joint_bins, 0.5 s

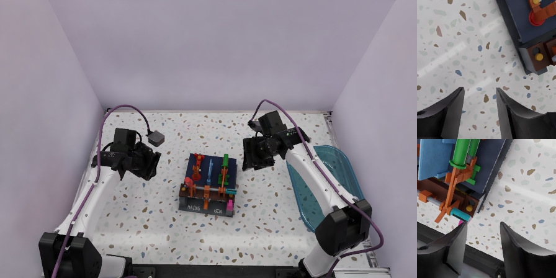R joints 21 99 95 -62 -14 11, 335 -122 198, 28 37 -88, 26 -92 -30, 42. L joints -7 82 71 -47 14 22, 331 237 179, 48 -31 -82, -54 -84 1, 43. Camera -94 14 996, 56 1 -83, 1 -100 -1

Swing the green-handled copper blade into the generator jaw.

136 75 70 156 161 120 129 128 128 128 128 128 128 129
